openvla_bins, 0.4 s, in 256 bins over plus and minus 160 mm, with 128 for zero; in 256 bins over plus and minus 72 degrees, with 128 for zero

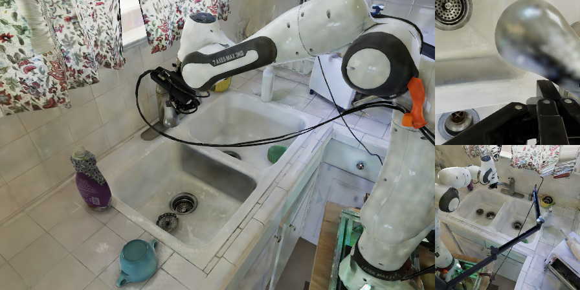R -132 -115 1042, -27 62 74, -78 -60 21, 0. Camera 761, 0 -77 -64

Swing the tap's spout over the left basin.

128 128 128 129 128 128 0
